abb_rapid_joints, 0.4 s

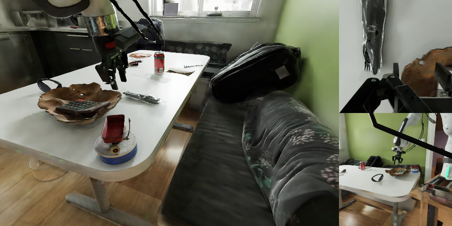R joints -2 22 2 -131 16 165 -127, 575 -14 100, 19 5 -98, -92 -35 -20, 55. Camera 263 -514 307, 66 56 -50, 65 -76 3
MoveAbsJ [-2.4,21.8,1.8,-131.3,15.5,164.8,-127.2], vmax, fine, tool0;
g_MoveTo 55.2;

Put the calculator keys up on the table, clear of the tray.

MoveAbsJ [-16.5,8.9,18.9,-165.9,14.7,201.1,-130.8], vmax, fine, tool0;
g_MoveTo 55.0;
